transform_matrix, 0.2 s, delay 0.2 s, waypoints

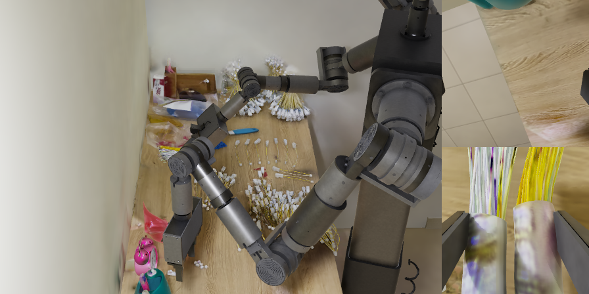R 647 -174 84, 64 29 -72, 41 -91 0, 46. L 447 430 186, -2 2 -100, -1 -100 -2, 80. Camera 37 1524 1361, 23 -78 -58, -96 -28 0
right matrix: 0.656 0.408 0.635 0.647 0.290 -0.913 0.287 -0.174 0.697 -0.004 -0.717 0.084; gripper: 0.046
left matrix: 1.000 -0.011 -0.018 0.447 -0.010 -1.000 0.018 0.430 -0.018 -0.018 -1.000 0.186; gripper: 0.080

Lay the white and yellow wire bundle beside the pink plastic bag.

right matrix: 0.660 0.401 0.635 0.641 0.283 -0.916 0.284 -0.095 0.696 -0.008 -0.718 0.062; gripper: 0.034
left matrix: 1.000 -0.012 -0.017 0.448 -0.012 -1.000 0.018 0.430 -0.018 -0.018 -1.000 0.187
